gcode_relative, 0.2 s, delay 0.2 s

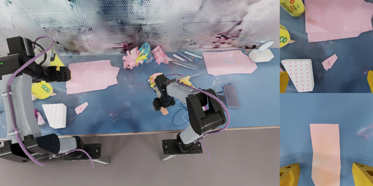R 233 -191 12, 1 0 -100, 30 -95 0, 60. L 282 317 301, 47 -1 -88, 2 -100 1, 93. Camera -115 -34 851, 47 -3 -88, -5 -100 0

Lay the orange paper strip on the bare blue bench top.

T1 G91 G1 X0.0 Y0.0 Z0.0 A0.0 B-0.1 C0.0 S34.6
